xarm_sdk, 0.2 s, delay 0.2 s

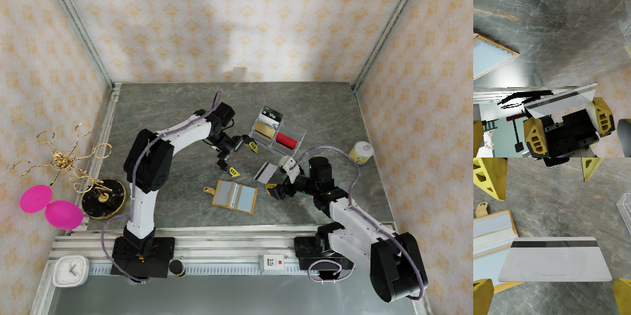R 228 -139 94, 49 72 -50, 82 -57 -2, 84. L 277 -43 105, -31 -69 -65, 75 -60 29, 92. Camera -189 15 960, 49 -2 -87, -1 -100 2
right.set_servo_cartesian([227.7, -139.1, 94.1, -177.7, -60.1, 53.1])
right.set_gripper_position(772)
left.set_servo_cartesian([276.7, -42.6, 105.2, 156.3, 44.4, 34.0])
left.set_gripper_position(841)

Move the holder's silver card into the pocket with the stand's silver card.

right.set_servo_cartesian([225.8, -136.7, 101.6, -176.5, -61.7, 53.0])
right.set_gripper_position(734)
left.set_servo_cartesian([269.0, -60.3, 87.1, 176.0, 51.1, 51.6])
left.set_gripper_position(850)
